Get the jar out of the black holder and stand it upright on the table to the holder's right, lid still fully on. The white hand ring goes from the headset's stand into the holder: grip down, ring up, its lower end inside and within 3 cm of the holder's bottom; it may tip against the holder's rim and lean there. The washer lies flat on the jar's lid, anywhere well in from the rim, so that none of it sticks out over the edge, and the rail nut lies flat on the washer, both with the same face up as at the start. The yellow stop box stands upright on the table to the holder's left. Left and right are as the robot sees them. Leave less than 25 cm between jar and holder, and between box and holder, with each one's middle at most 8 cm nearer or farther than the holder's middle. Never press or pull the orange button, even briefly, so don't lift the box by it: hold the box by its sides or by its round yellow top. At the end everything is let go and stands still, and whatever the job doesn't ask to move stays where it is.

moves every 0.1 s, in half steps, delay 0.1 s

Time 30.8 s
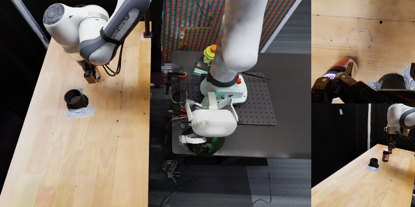C563 R439676376509598515506515401084e536551378

R566480451512504496500
R573482444514504495500
R561482455512502496500
R562482452512502496500
R563482451514504495500
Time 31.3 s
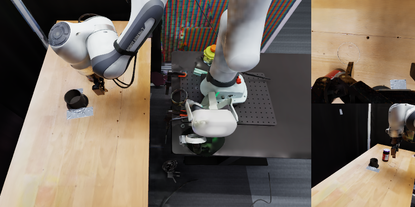C563 R450675365513597522505521402084e540549375

R570482443515504494500
R557484453512504496500
R559484452513502498500
R562484452515504497500
R567482446514504495500
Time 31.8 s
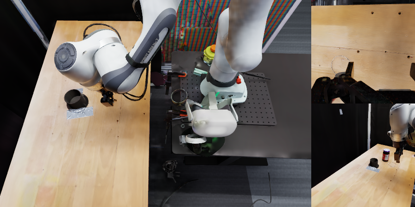C563 R460675354517594529504529404084e543548371

R554482455512502496500
R554482453512502496500
R558484450512504496500
R565484443514504495500
R553484451512502496500
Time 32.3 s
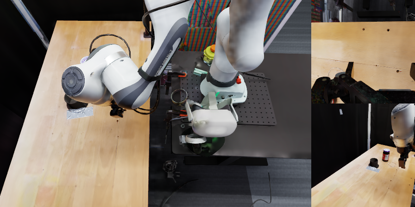C563 R471674343521591536503536407084e544547368

R554486448511502495500
R556488444511504495500
R561488435512506493500
R549490442510506493500
R550494436508506491500
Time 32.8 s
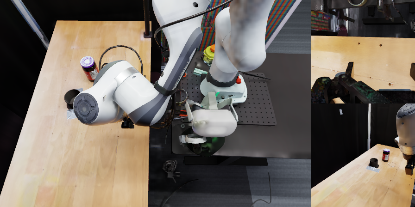C563 R483673333523586545503545411084e546548365

R555496433507506490500
R562498425507508490500
R550498436505506489500
R553500437505506489460
R560502436505506489461
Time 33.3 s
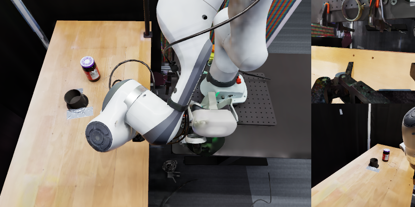C563 R492673324525583549503550414083e544549362

R569504432505508489462
R579510432506506491472
R585512433506506491480
R583514437503506490489
R585516443503506490500
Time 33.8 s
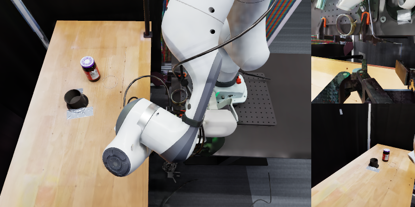C563 R505676314528580553503554416045e542550358

R585520450501506492500
R581520455500506493500
R564516468500504493500
R556516471498504494500
R549516476496504495500
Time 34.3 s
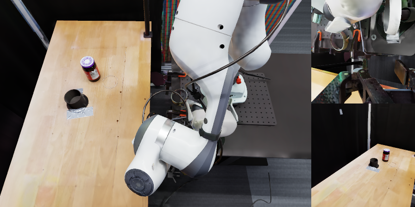C563 R518680308530578555503557418043e541552354

R547516476495504496500
R545514477495504496500
R539512479495504496500
R535510480495504496500
R530508480495506496500
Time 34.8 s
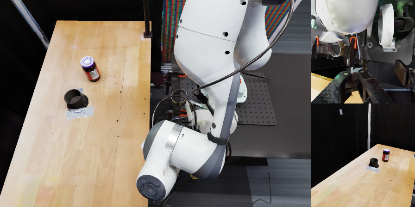C563 R525683305530578555504557418043e542552352

R530508480495506496500
R530508480495504496500
R530508480495504496500
R525506484495504496500
R519502486495504496500
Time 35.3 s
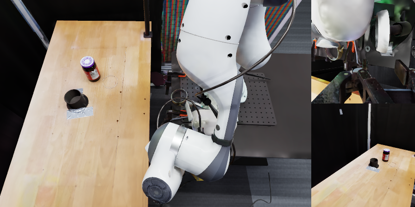C563 R528684304530578555503557418043e542553352

R515500487495504496500
R514500485495504496500
R514500485495504496500
R514500485495504496500
R512500489496504498500
R505500494
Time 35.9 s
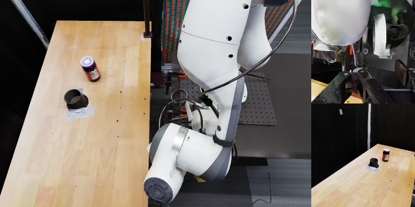C563 R529684303532578554503556417043e542553351

R503498498
hold
hold
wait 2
R506516515500494500500
R513530525499492498500
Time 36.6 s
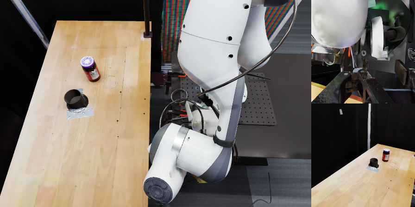C563 R530685302533578553502555417043e542553351

R515532527499490498500
R510532527500490500500
R506530525500492500500
R502528523498492501500
R498526521498492501500
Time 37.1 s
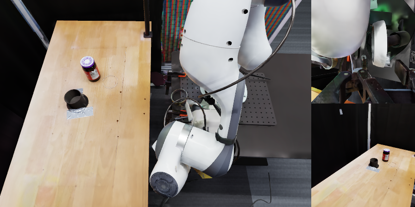C563 R534690306533578553504555416043e542553351

R493520518501492502500
R490518517501492502500
R489518515501492502500
R491520514501494502500
R492522516501494502500
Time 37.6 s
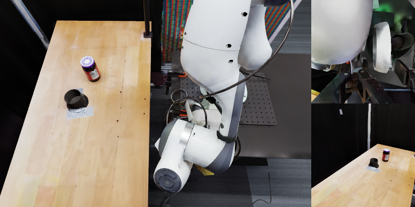C563 R535693309532579553504555416043e542553351

R489518513
R487514509
R486510508
R485508506
R488508504500496500460
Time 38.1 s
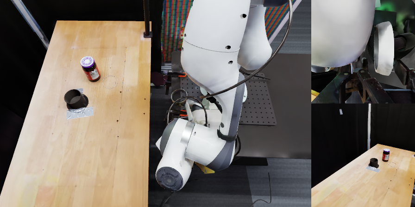C563 R535694310531579553505555416043e542553351

R491506502500498500460
R496504498500498500460
R499500498500498500468
R499498496500500500476
R499496498500500500481
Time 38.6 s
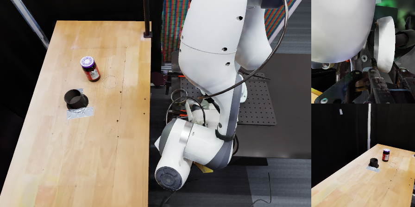C563 R534696310530579554506555416019e541553351

R499496498500500500481
R499496498500500500481
R499496498
R499496498
R499496498
R499496498
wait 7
R501484494517500500490
R499472486532500504490
R498464477544500505490
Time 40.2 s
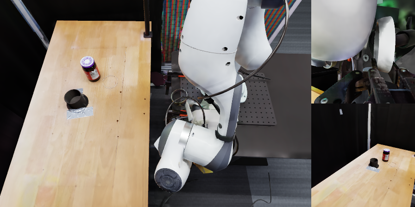C563 R534693310530577556506557418019e540554350

R499466471549502506490
R491470472546502506490
R481470474541504505490
R456478470527504503490
R431482467514504502490
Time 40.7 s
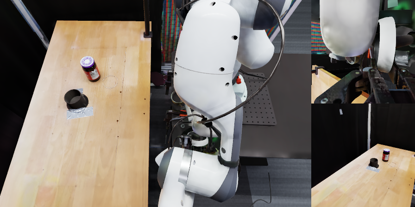C563 R533684306527561574505576436019e536560342

R408480486498502501490
R403480507487502499490
R412480525480500497490
R415478540478500497490
R416478544473498497490
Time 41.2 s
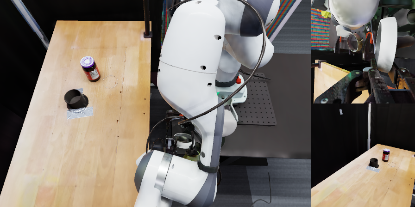C563 R518679305529562573504575434019e532562342

R418478550469498498490
R446488545477498499490
R447490546478494501490
R446494547481492501490
R434494549478490501490
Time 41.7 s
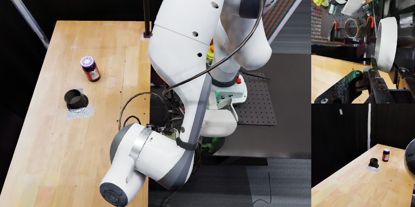C563 R503674310530572563506565424019e534557351

R448498543484492502490
R442500545487490502490
R434502546490486503490
R424504548491482504490
R442506540492486503490
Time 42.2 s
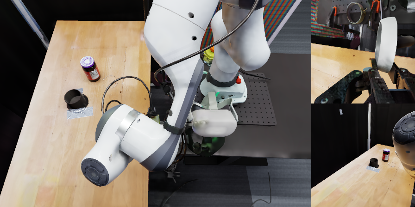C563 R489672317526577559511558419019e535554355

R438506538495484504490
R430506537496482505490
R417506539498478507490
R433506530496482505490
R430508529498482504490
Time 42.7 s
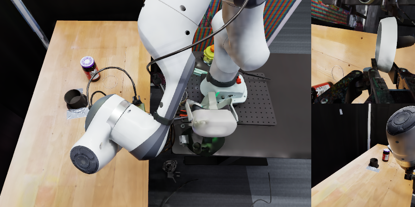C563 R478671324518578561518558420019e535554357

R423510530498480504490
R410512534498476504490
R427516526497482502490
R426518527498482501490
R420520526500480503490
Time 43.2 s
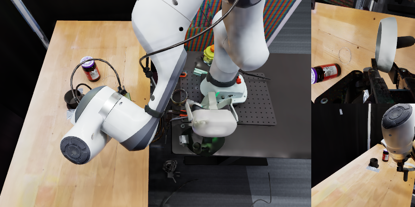C563 R465669330508578563525559423019e534554358

R408520530500476503490
R427522522498480501490
R423524524498480501490
R417522526498478504490
R407522529498476504490
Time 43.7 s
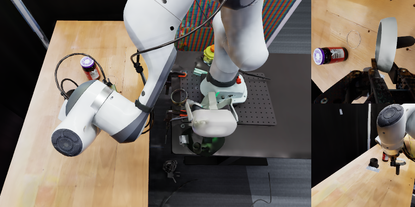C563 R451668335499577564532561428019e531556359

R428522523498482501490
R426522524498480501490
R419524525498478501490
R407522529498474504490
R425524523498480501490
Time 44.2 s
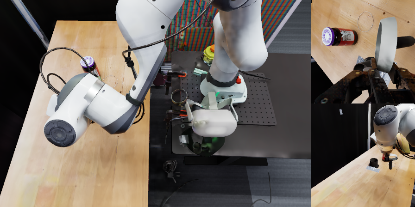C563 R437668341489576564539563433019e528557360

R423524524498480501490
R418524523498478501490
R406524527500474503490
R424526521498480501490
R422526522498478501490
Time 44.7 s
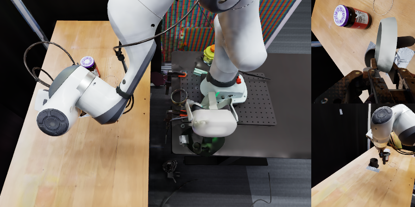C563 R421667347478574563546565439019e525559362

R418526523497476502490
R411524524498474504490
R425526523498480501490
R433528520498482501490
R439528512498482501490
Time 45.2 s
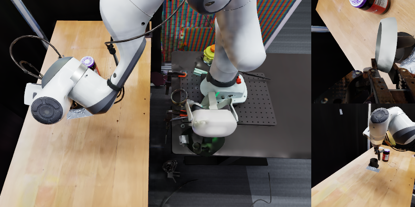C563 R410666352470573561550567445019e522561364

R444528509498482501490
R452528508497484500490
R458528506497486500490
R462528506497488500490
R466528505497490500490
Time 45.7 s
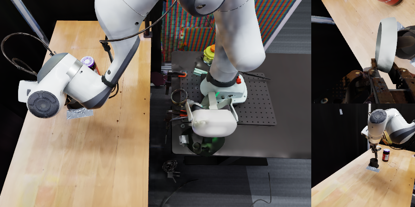C563 R401666355465572560553568449019e519563365

R470528503497490500490
R470528503497490500490
R470528503496488501490
R474528502494490499490
R481528501496492498490
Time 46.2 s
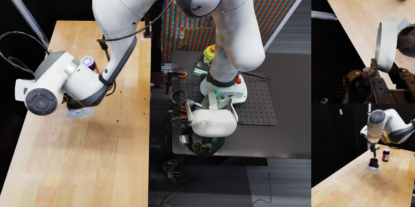C563 R398666356462572559554568451019e518564365

R486528498496494498490
R489530495496494498490
R491530494496494498490
R491530494496494498490
R490526497
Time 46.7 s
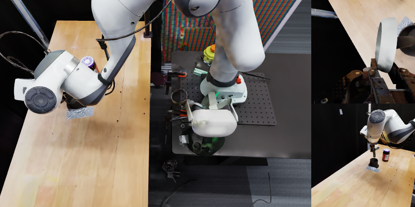C563 R397667356462572558555568451019e517564366

R494516499
R496508498
hold
R502496496
R502496496
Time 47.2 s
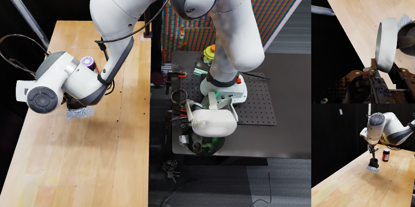C563 R396670356461573556556567451019e515566366

R503496500
R502498503
R502498503
R502498503
R504498502
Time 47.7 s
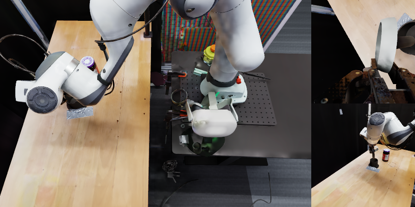C563 R396670356461573556556567451019e515566366

R503498500
R503498500
R506516501506498498490
R508536501511496495490
R513556501511496495490
R514572499511498495490
R516574498508500497490
R513566498
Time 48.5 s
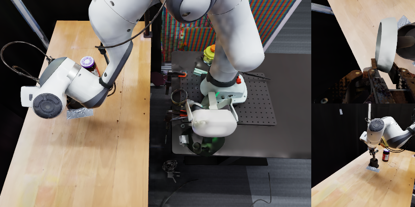C563 R397678356462572558560567457018e513569366

R510554497
R506534498
R504528499
R502524499
R502524499
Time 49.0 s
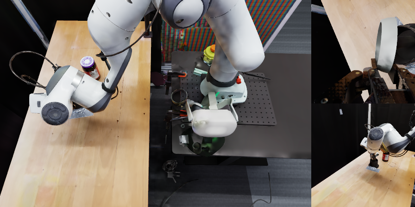C563 R398685356463572559561567457018e510572365

R503526498
R503526498
R502526496
R500526497
R500520497
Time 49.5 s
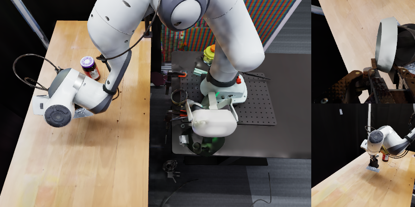C563 R399689356463572559561567457018e509573364

R499514498
R499510498
R498508497
R498506497
R499506496
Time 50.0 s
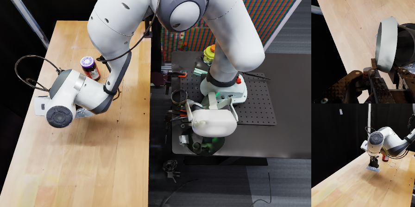C563 R399690356463571559560567457018e509574364

R500504497
hold
hold
hold
hold
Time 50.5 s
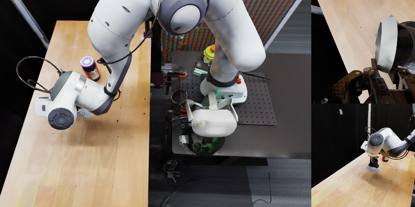C563 R399690356462571560559568457018e509574363

R501502502500500500532
R501502502500500500532
R501502502500500500531
R502502499499500498523
R502502499499500498515
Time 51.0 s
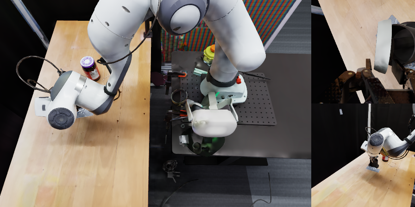C563 R399690356462570560559569457039e509574363

R502502499499500498507
hold
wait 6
R514468482
R526432464
R543406451499502496500
